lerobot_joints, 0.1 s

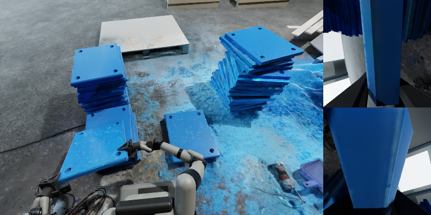R joints -36 25 -59 -99 -20 -41 -17, 342 184 406, -17 99 -3, 42 10 90, 31. L joints -100 121 -114 -94 -13 -33 2, 217 507 428, 87 -3 -49, -50 -8 -86, 31. Camera -53 -66 1318, 62 -4 -78, -9 -100 -2
{"right_j1.pos": -36.2, "right_j2.pos": 25.4, "right_j3.pos": -58.5, "right_j4.pos": -99.1, "right_j5.pos": -19.8, "right_j6.pos": -40.7, "right_j7.pos": -17.3, "right_grip.pos": 34, "left_j1.pos": -100.1, "left_j2.pos": 121.4, "left_j3.pos": -114.3, "left_j4.pos": -94.2, "left_j5.pos": -12.8, "left_j6.pos": -33.5, "left_j7.pos": 2.0, "left_grip.pos": 35}

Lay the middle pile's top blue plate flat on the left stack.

{"right_j1.pos": -36.4, "right_j2.pos": 24.4, "right_j3.pos": -56.7, "right_j4.pos": -96.1, "right_j5.pos": -20.4, "right_j6.pos": -42.1, "right_j7.pos": -17.1, "right_grip.pos": 0, "left_j1.pos": -100.6, "left_j2.pos": 120.5, "left_j3.pos": -114.8, "left_j4.pos": -95.1, "left_j5.pos": -12.2, "left_j6.pos": -32.0, "left_j7.pos": 3.2, "left_grip.pos": 0}
